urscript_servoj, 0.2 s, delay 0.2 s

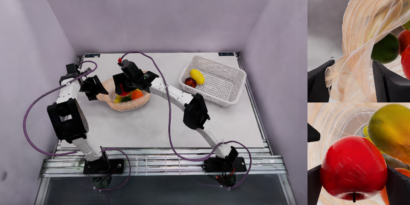R joints 52 141 137 -36 -1 25, 379 215 153, 45 62 -64, 57 -75 -33, 76. L joints 18 99 76 -46 28 -9, 367 331 118, 44 -36 -82, 25 -83 50, 51. Camera -180 34 949, 51 1 -86, -1 -100 -2
servoj([0.9041, 2.4570, 2.3975, -0.6277, -0.0242, 0.4313]) # right
rq_move(23) # right
servoj([0.3121, 1.7338, 1.3197, -0.7949, 0.4968, -0.1604]) # left
rq_move(100) # left

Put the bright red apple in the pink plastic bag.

servoj([0.9202, 2.4844, 2.3410, -0.5310, -0.0111, 0.4446]) # right
rq_move(145) # right
servoj([0.3180, 1.7394, 1.3261, -0.7952, 0.5029, -0.1591]) # left
rq_move(220) # left
